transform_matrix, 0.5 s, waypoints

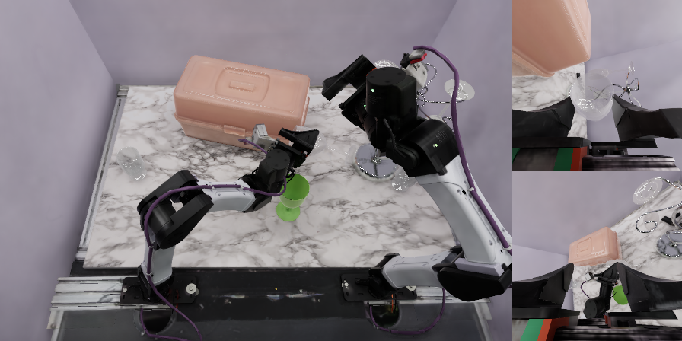R 324 -154 433, 95 -1 -32, -21 -77 -60, 91. L 367 -112 207, 90 -43 -4, -7 -24 97, 69. Camera -164 56 955, 50 -2 -87, -2 -100 2
right matrix: 0.241 -0.209 0.948 0.324 -0.633 -0.774 -0.009 -0.154 0.736 -0.597 -0.319 0.433; gripper: 0.091
left matrix: 0.424 -0.071 0.903 0.367 0.872 -0.237 -0.429 -0.112 0.244 0.969 -0.039 0.207; gripper: 0.069

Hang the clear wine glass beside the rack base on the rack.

right matrix: 0.397 0.008 0.918 0.248 -0.801 -0.486 0.350 -0.061 0.448 -0.874 -0.187 0.433
left matrix: 0.238 -0.088 0.967 0.334 0.938 0.279 -0.205 0.022 -0.252 0.956 0.149 0.331; gripper: 0.028
